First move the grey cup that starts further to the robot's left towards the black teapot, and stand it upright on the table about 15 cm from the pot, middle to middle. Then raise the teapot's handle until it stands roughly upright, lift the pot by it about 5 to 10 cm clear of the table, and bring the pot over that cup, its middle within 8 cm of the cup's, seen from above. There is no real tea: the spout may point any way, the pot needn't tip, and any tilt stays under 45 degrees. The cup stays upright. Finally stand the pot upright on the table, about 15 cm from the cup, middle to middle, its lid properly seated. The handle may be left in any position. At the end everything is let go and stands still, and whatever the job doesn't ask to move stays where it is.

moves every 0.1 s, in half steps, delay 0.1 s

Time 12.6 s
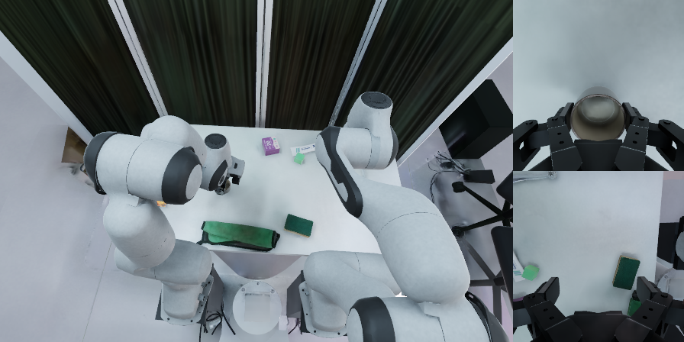C561 R571710363501600499494499400085e564624246 L469773382500600501481501402053e448620316

L437474540
L452496532
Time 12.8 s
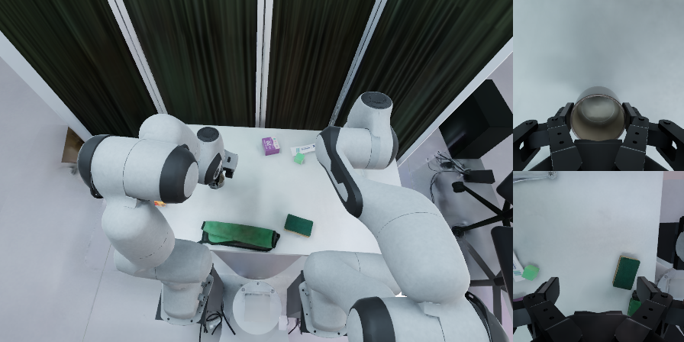C561 R571710363501600499494499400085e564624246 L461770388499600502481502402053e446620316

L464512527494504499490
L468522524494504499490
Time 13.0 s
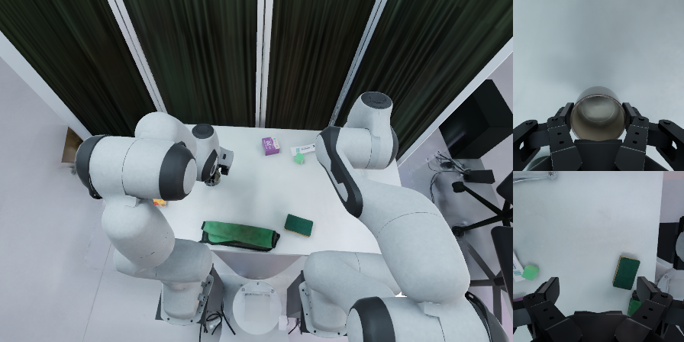C561 R571710363501600499494499400085e564624246 L460771389499600502482502402053e446620317

L469520525
L477520520
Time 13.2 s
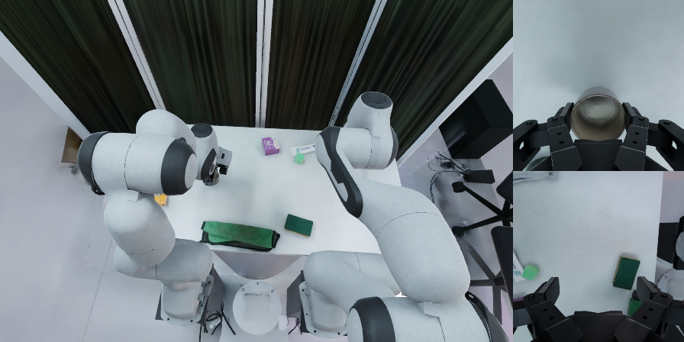C561 R571710363501600499494499400085e564624246 L457774390499600500481500402053e446622321

L485518517
L489514512
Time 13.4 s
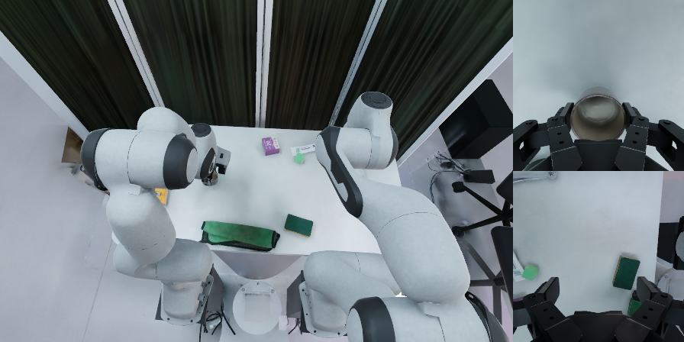C561 R571710363501600499494499400085e564624246 L457776391499600499482499402053e446623324

L490512511
L490508511
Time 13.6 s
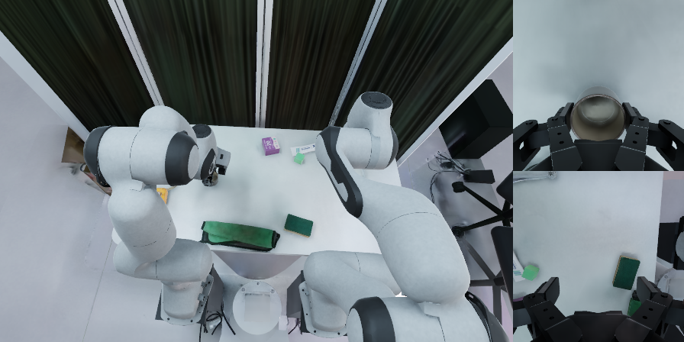C561 R571710363501600499494499400085e564624246 L457778391500600499482499402053e446624326

L490508511
L490506511
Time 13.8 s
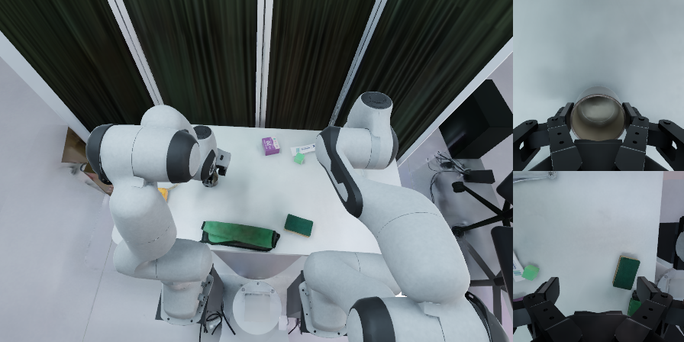C561 R571710363501600499494499400085e564624246 L457779391500600499482499402053e446624327

L490502511
L490500511
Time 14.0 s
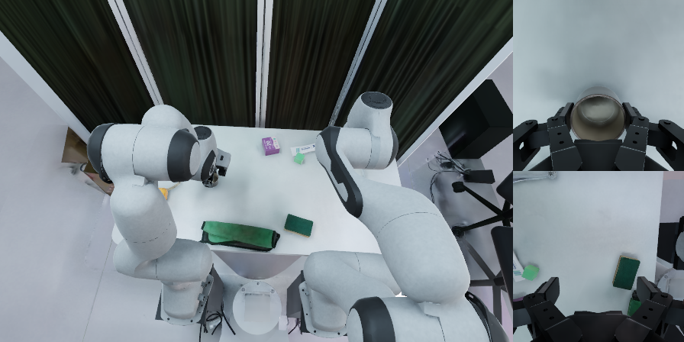C561 R571710363501600499494499400085e564624246 L457780391500600499482499402053e446625328

L489500508
L489500508
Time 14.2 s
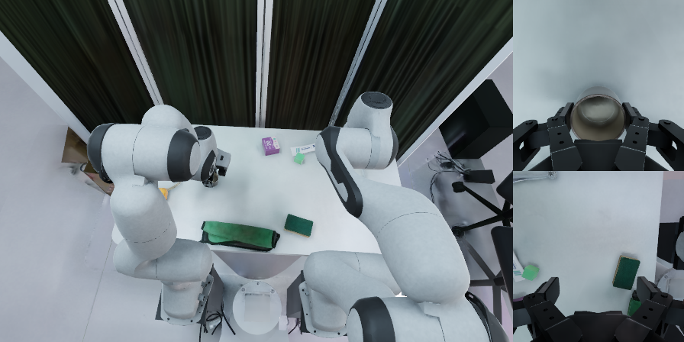C561 R571710363501600499494499400085e564624246 L457780391500600499481499402053e446625328

L489500508
L489500508
L489500508
L489500508
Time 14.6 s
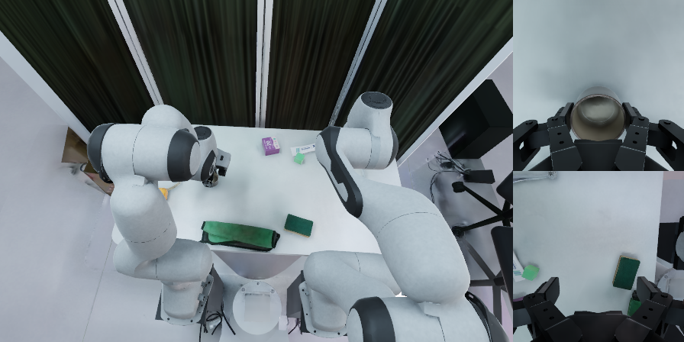C561 R571710363501600499494499400085e564624246 L457780391500600499481499402053e446625328

L489500508
L490500506
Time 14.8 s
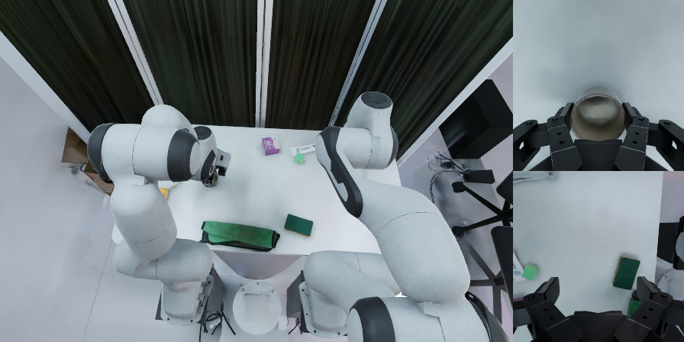C561 R571710363501600499494499400085e564624246 L457780392500600500481500402053e446625328

L492500503
L496500500
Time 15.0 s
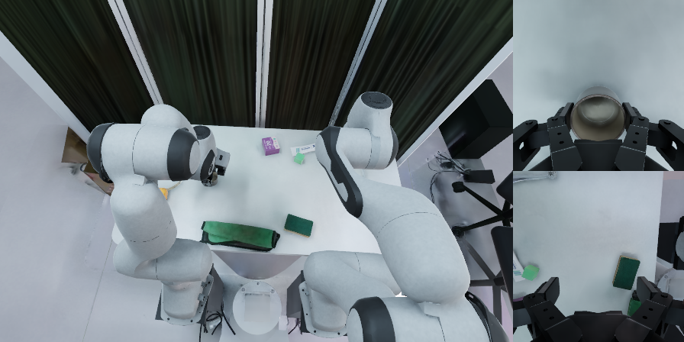C561 R571710363501600499494499400085e564624246 L456780392500600500480500402053e446625328

hold
hold
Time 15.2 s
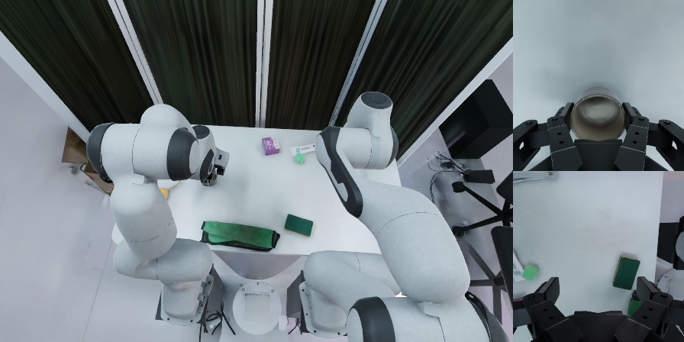C561 R571710363501600499494499400085e564624246 L455780393500600500480500402053e445625328

L502500496
L502500496
L502500496
L502500496
L502500496
L502500496
L502500496
L502500496500500500523
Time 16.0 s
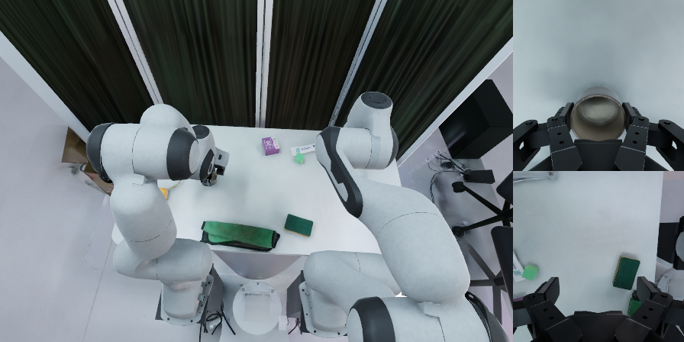C561 R571710363501600499494499400085e564624246 L455780393500600500480500402053e445625328

L502500496500500500523
L502500496500500500523
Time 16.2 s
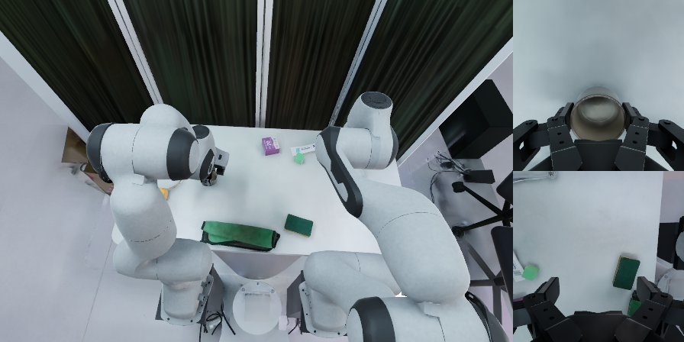C561 R571710363501600499494499400085e564624246 L455780392500600500480500402059e445625329

L503496499500500500517
L504492502503500499508
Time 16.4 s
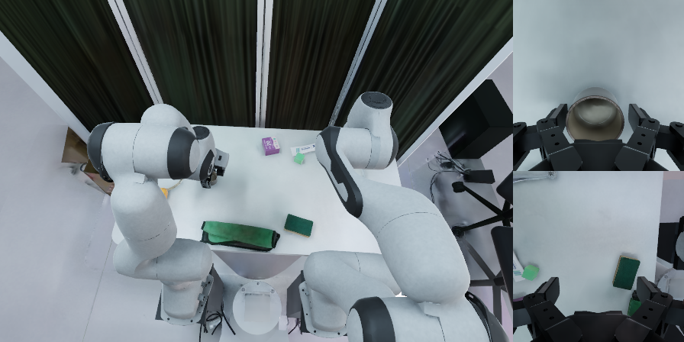C561 R571710363501600499494499400085e564624246 L455781392500600499480499402072e445625329

L503488504
L502488505
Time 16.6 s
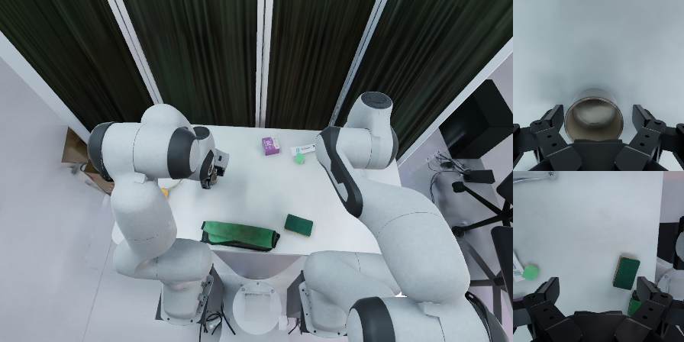C561 R571710363501600499494499400085e564624246 L455781392500600499480499402076e445626329

L501490503
L499490502
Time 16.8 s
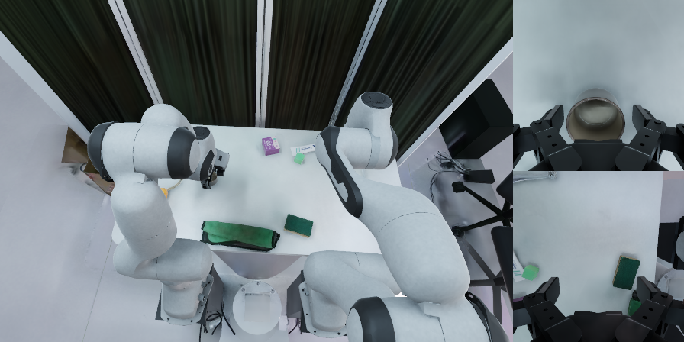C561 R571710363501600499494499400085e564624246 L455781392500600500480500402076e445625329

L500492500
L501494498
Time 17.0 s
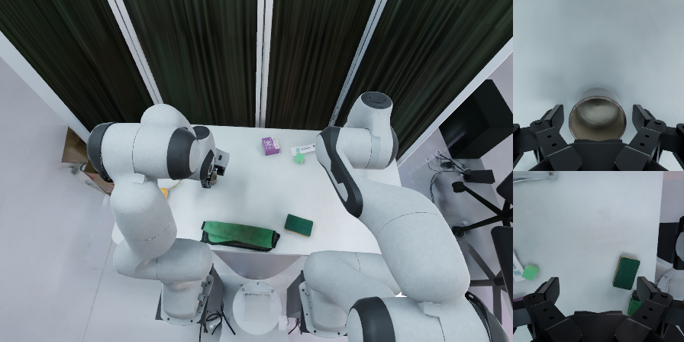C561 R571710363501600499494499400085e564624246 L455780393500600500480500402076e445625329

L500498496
L499474493
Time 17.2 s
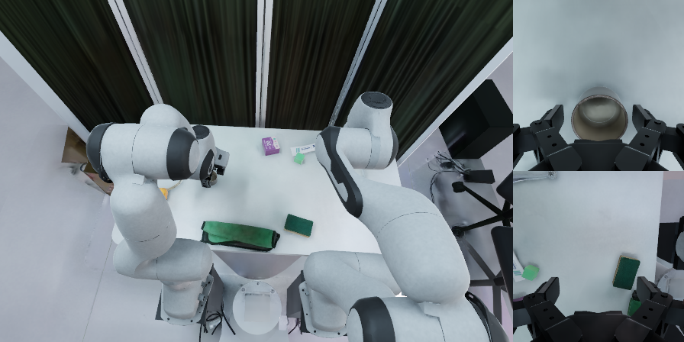C561 R571710363501600499494499400085e564624246 L456780393500600501480501402076e445625328

L499448493
L499404493493500501500
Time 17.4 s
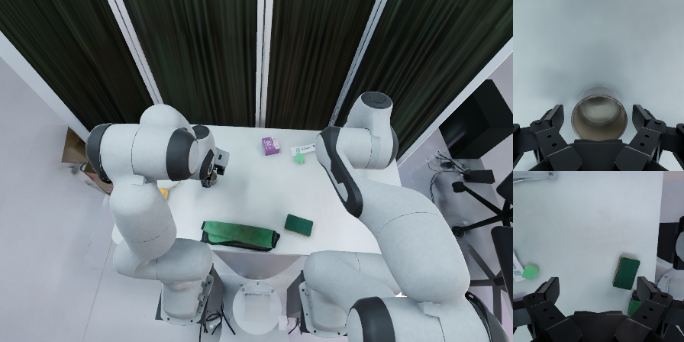C561 R571710363501600499494499400085e564624246 L455778393500600501480501402076e445624326

L499368493490502502500
L487356520483504503460
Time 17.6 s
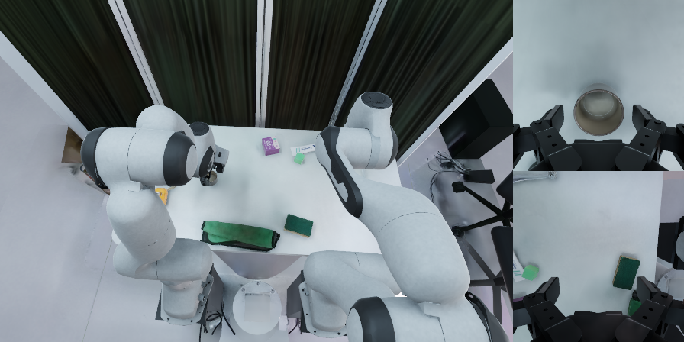C561 R571710363501600499494499400085e564624246 L455773393500600499479499402076e445622322

L476356548479506505460
L466396572478508504463
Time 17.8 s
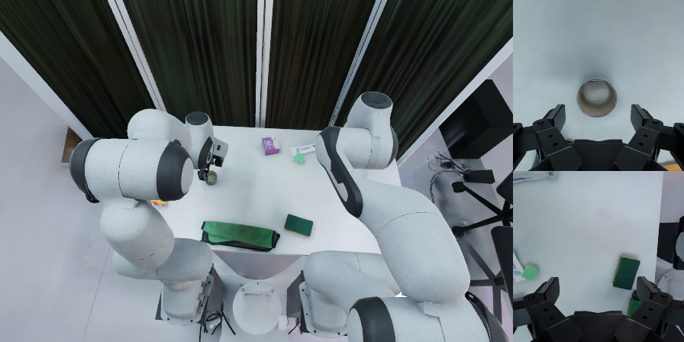C561 R571710363501600499494499400085e564624246 L454763393498600496478495403068e444619314

L458440586478508504472
L456478592476508503481
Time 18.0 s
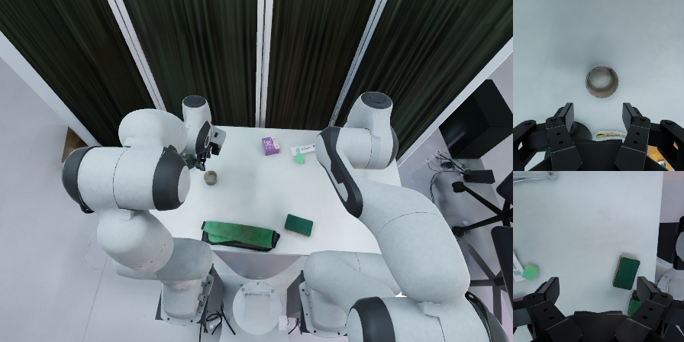C561 R571710363501600499494499400085e564624246 L451751400497600491476491403046e443618311

L463504573479506503490
L462516579479506505500
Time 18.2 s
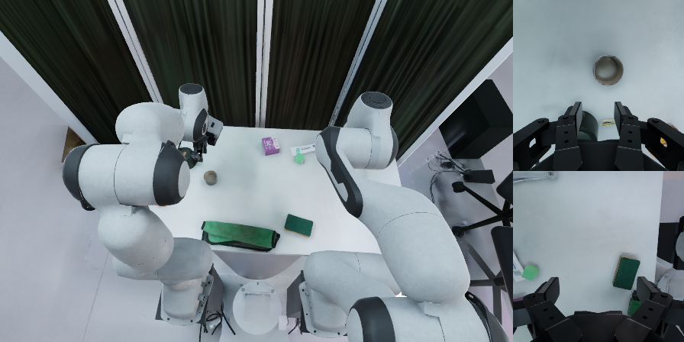C561 R571710363501600499494499400085e564624246 L448749405496599487474487404036e443619314

L459518585478506507500
L456512596478508507500
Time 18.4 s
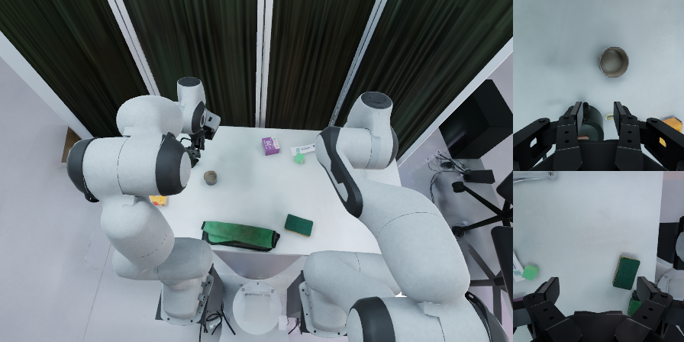C561 R571710363501600499494499400085e564624246 L445749409495599484473483405036e443621320

L462510584481506506500
L461516586481506506500
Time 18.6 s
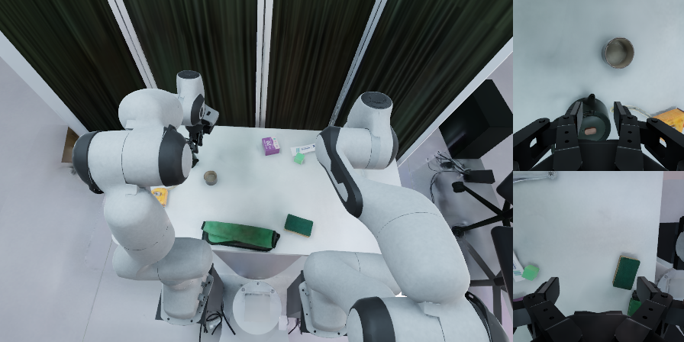C561 R571710363501600499494499400085e564624246 L443749413494598481472480406036e442623324

L461520581481506506500
L462522579481506506500
